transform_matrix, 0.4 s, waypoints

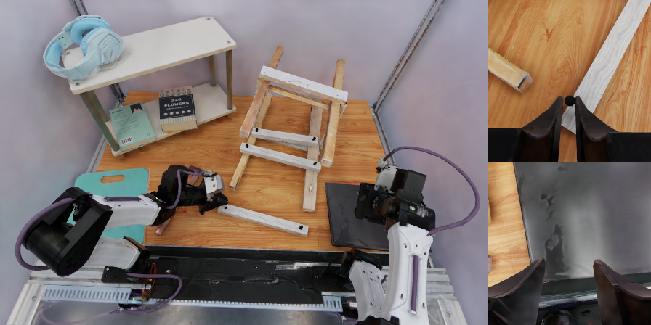R 163 -354 127, 56 -10 -82, -16 -99 0, 52. L 214 68 64, 26 -89 -37, -96 -26 -6, 9. Camera -173 15 846, 57 -1 -82, 3 -100 3
right matrix: 0.809 -0.164 0.565 0.163 -0.133 -0.987 -0.096 -0.354 0.573 0.002 -0.820 0.127; gripper: 0.052
left matrix: 0.041 -0.964 0.262 0.214 -0.370 -0.258 -0.893 0.068 0.928 -0.061 -0.367 0.064; gripper: 0.009

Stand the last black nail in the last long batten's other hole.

right matrix: 0.809 -0.163 0.565 0.162 -0.133 -0.987 -0.095 -0.354 0.573 0.002 -0.820 0.127
left matrix: 0.070 -0.963 0.259 0.208 -0.370 -0.266 -0.890 0.071 0.926 -0.034 -0.375 0.055; gripper: 0.000
